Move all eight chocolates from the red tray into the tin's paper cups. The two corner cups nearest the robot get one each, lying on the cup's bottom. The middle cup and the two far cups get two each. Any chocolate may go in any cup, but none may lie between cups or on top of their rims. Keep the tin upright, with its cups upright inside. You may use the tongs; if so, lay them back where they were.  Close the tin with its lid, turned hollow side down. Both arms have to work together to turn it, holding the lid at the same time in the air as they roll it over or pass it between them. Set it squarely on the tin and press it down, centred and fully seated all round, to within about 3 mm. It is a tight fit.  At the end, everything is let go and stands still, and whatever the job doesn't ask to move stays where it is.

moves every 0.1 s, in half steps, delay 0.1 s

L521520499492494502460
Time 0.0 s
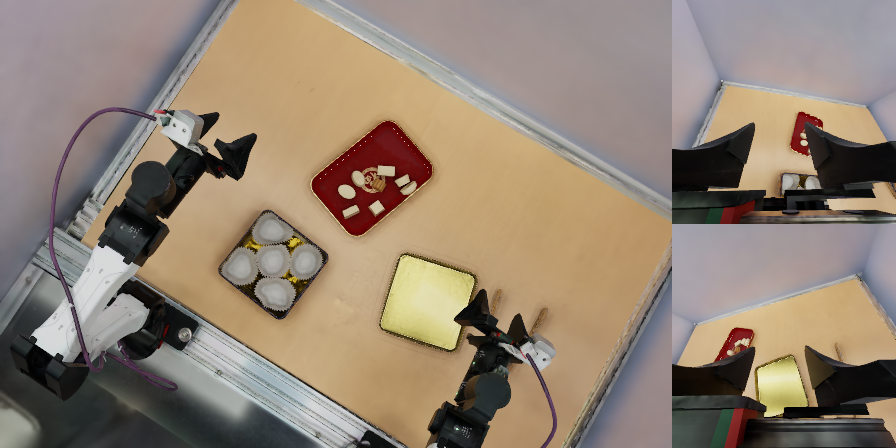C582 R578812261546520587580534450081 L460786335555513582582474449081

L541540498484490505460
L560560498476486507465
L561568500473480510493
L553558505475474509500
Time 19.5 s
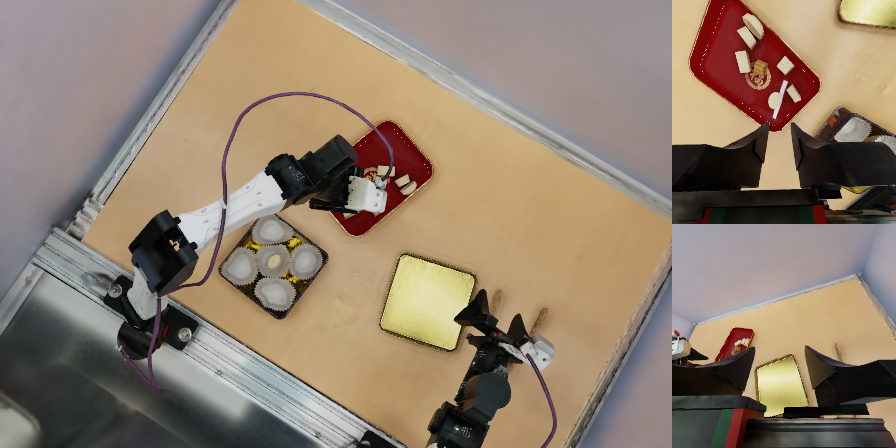C582 R578812261546520586579534450081 L505846317548588499481509402037

L515532505499538510500
L505532497498532508500
L503526493497528507500
L505520492498524504500
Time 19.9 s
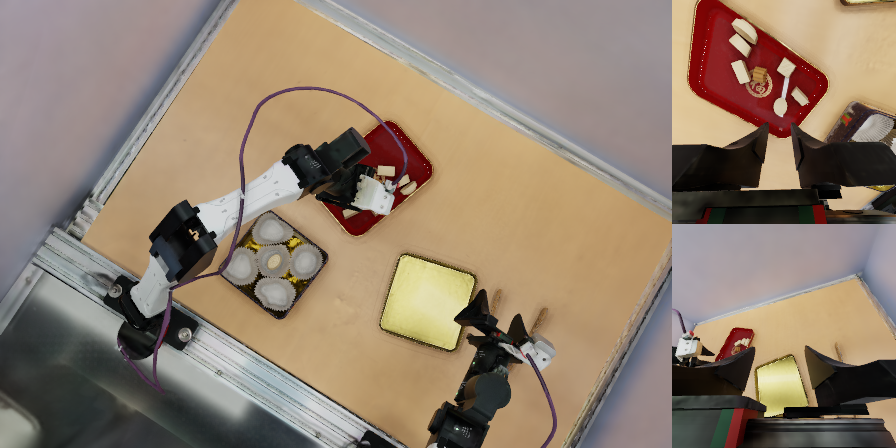C582 R578812261546520586579534450081 L508851319543590494467509406037

L507516496497522502500
L506518494497520502500
L506518494497520502500
L505518492497518502500
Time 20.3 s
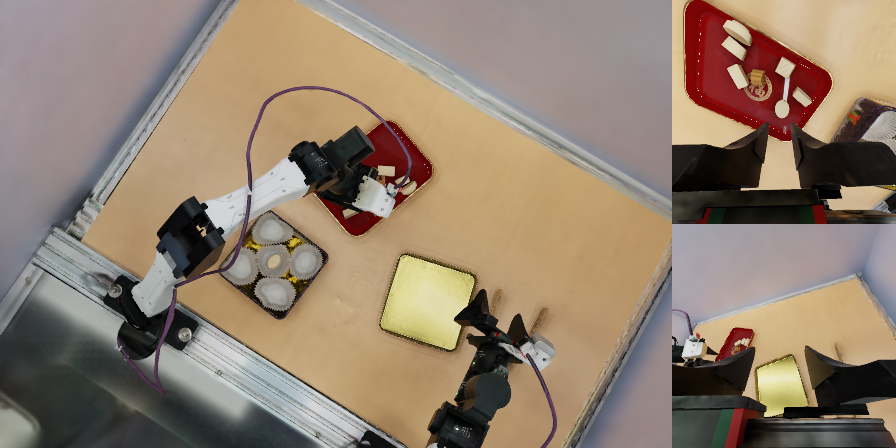C582 R578812261546520586579534450081 L509854321540591491459509409037

L504512491496514500500
L503506489496512500500
L503502489494508499500
L503500489494508499500
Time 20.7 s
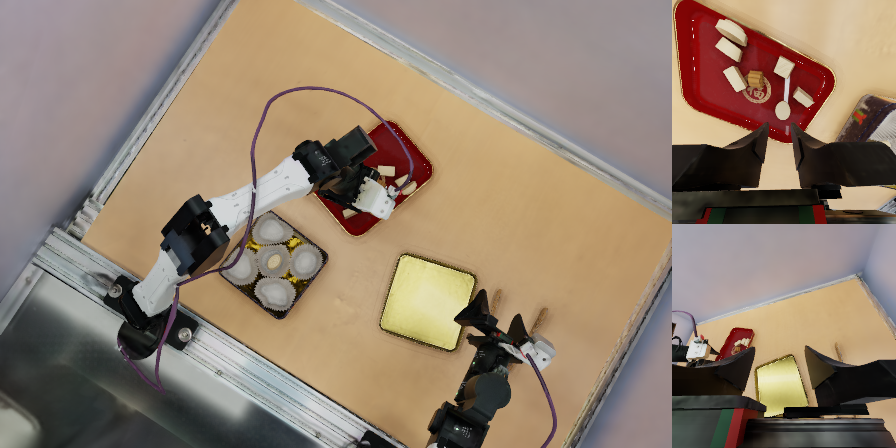C582 R578812261546520586579534450081 L509855321539592490456509411037

L502502487494506499500
L502504487494506499500
L501502490494506499500
L499504491
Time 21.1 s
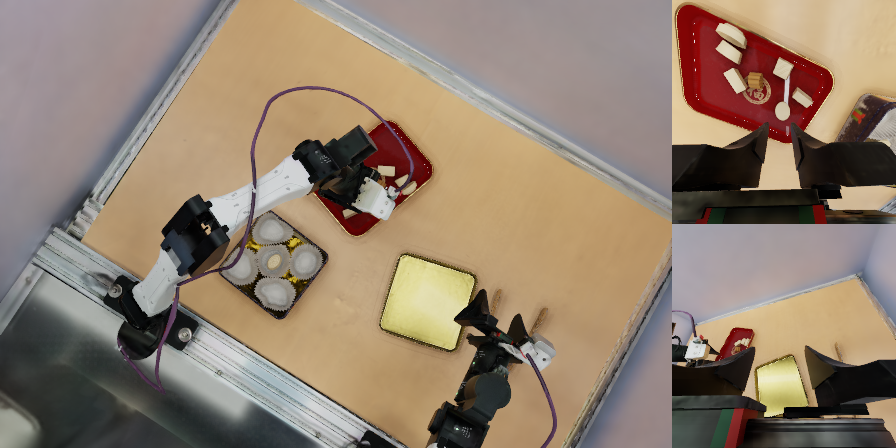C582 R578812261546520586579534450081 L510855320539591489455509411037

L499502494
hold
hold
hold
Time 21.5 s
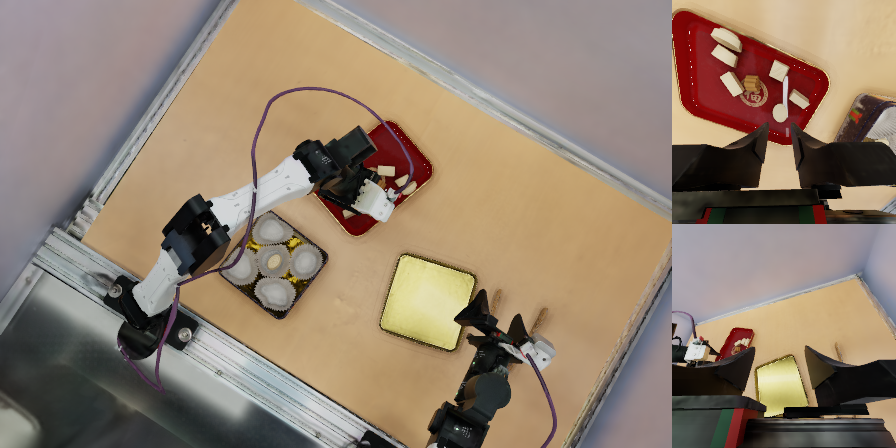C582 R578812261546520586579534450081 L510855319539591486453507412037

hold
L499516503499500503507
L500530504497502507507
L502532503497502507506
L502536503497502507500
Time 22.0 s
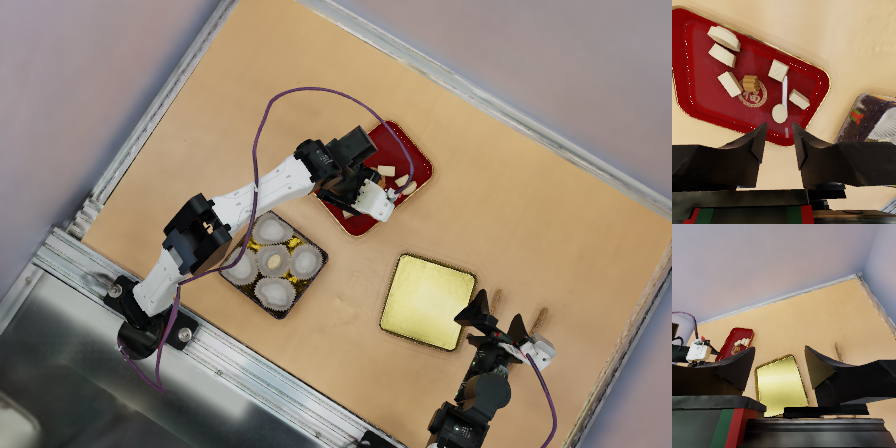C582 R578812261546520586579534450081 L510858320537591485452505412043

L498528501497502507500
L501522502
L502516503
L501516502499500503500
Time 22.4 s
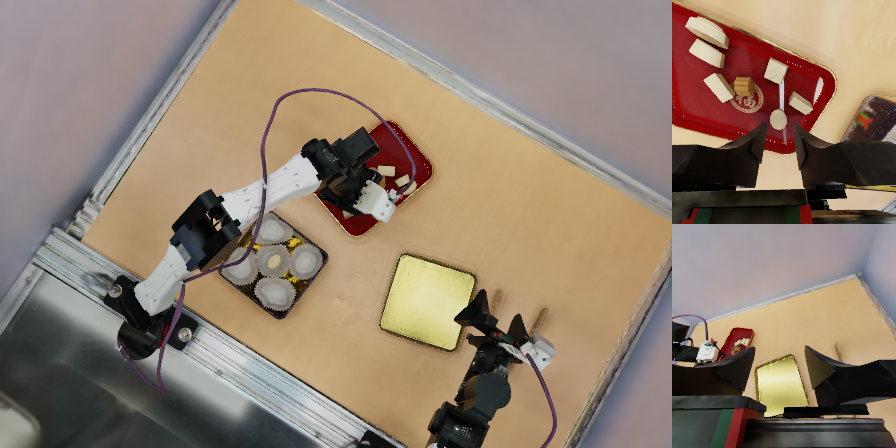C582 R578812261546520586579534450081 L510863319535592483451502413043

L502516503
L502520503499500503500
L502520503
L505516504499500503500
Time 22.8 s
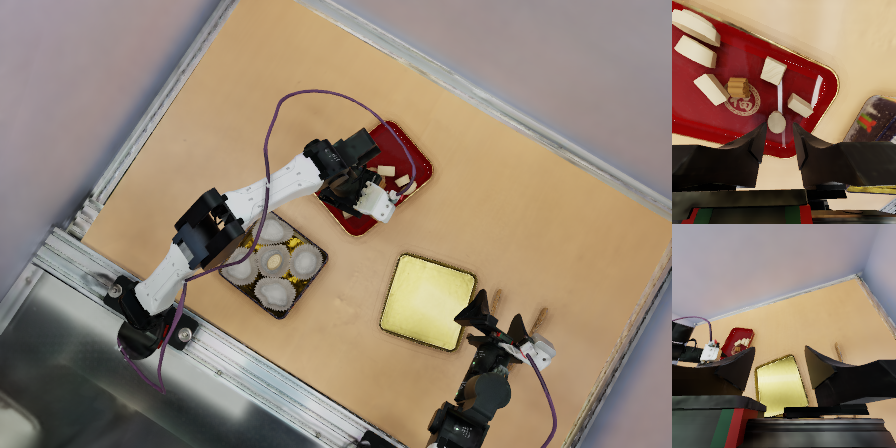C582 R578812261546520586579534450081 L509865319533593482451500413043

L506508506
L506504506
hold
hold
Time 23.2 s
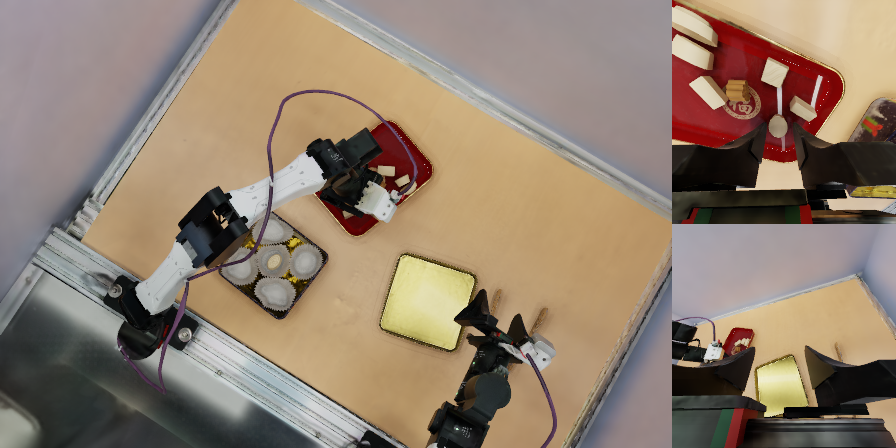C582 R578812261546520586579534450081 L510866320533593482451500413043

hold
L499500503500500500471
L499500503500500500471
L499500503500500500478
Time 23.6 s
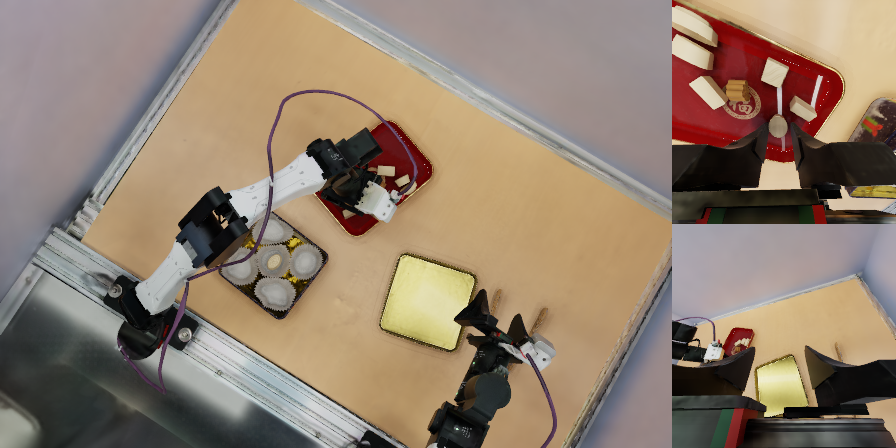C582 R578812261546520586579534450081 L510866320533593482451500413032

L500500500500500500488
L502500499500500500488
L502500499500500500488
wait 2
L499478498502500496490
L499456498506500494490
L501418497511496484490
L500380496519492474490
L484358467524488466490
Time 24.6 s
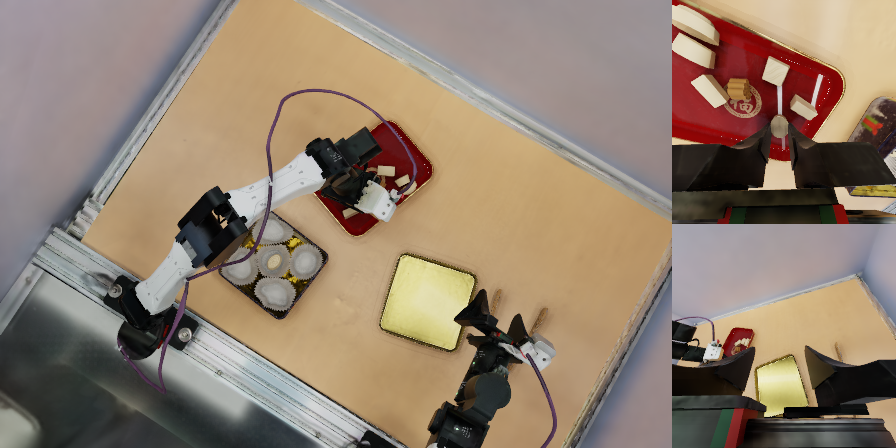C582 R578812261546520586579534450081 L509865320533593482451501413026

L476354446526486458490
L469394430521486466490
L473436422515488472490
L478470427512488478490
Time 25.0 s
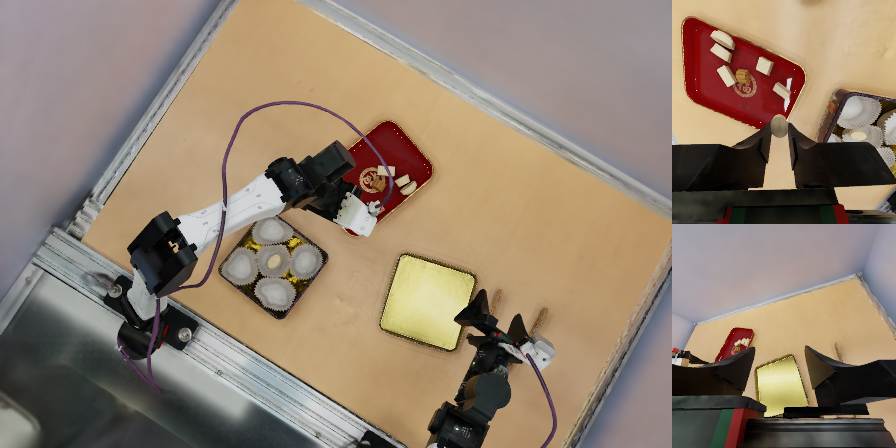C582 R578812261546521586579534450081 L503847310547588491455515412027

L483492454509488488490
L482488455509490488490
L482480455509490485490
L467482436508492486490
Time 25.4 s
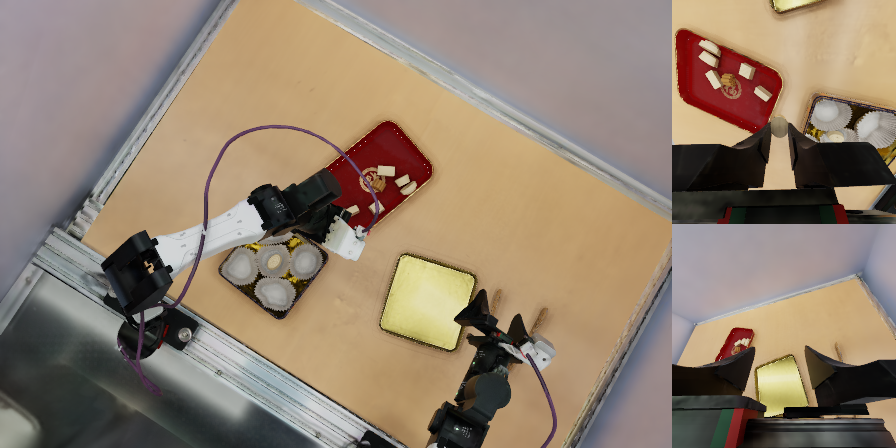C582 R578812261546521586579534450081 L498847300551586492457517411027

L476478449507492489490
L480486452504494491490
L475502452502496496490
L462518439498498501490
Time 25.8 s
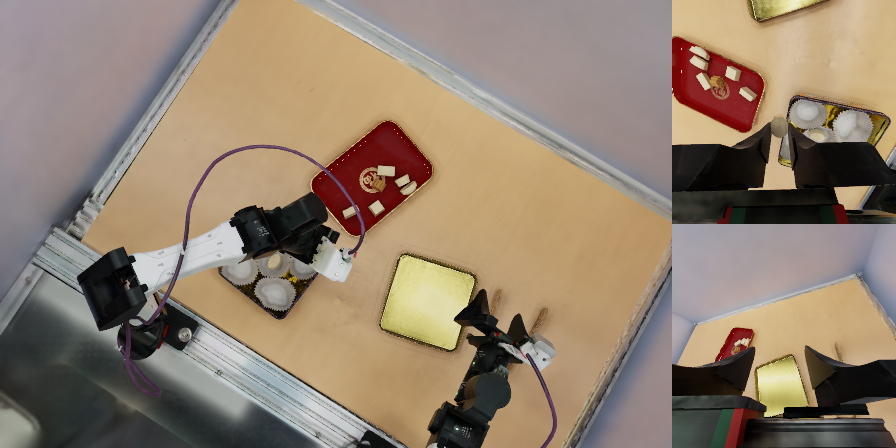C582 R578812261546521586579534450081 L494845291553584491456518412027

L468540449496498509490
L482550471497496514490
L492552491497492514490
L492562498496492517490
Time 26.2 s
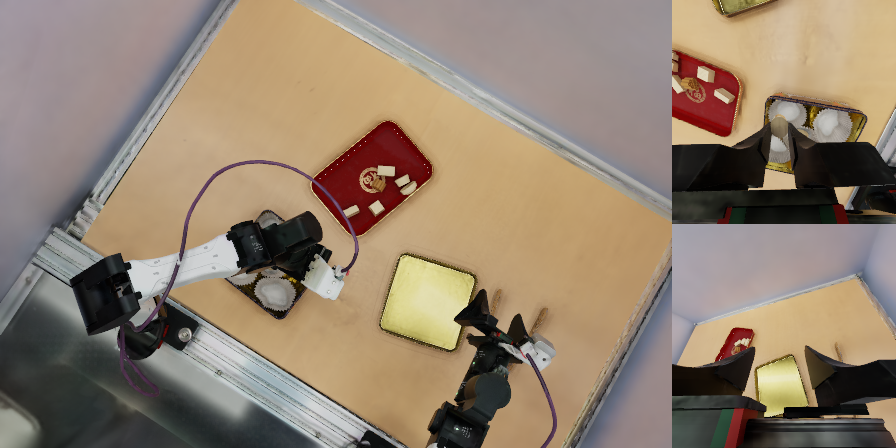C582 R578812261546521586579534450081 L490850283548587487453513413027

L494558501498494515490
L497550502499494514490
L499540503500496512490
L500530504502496508490
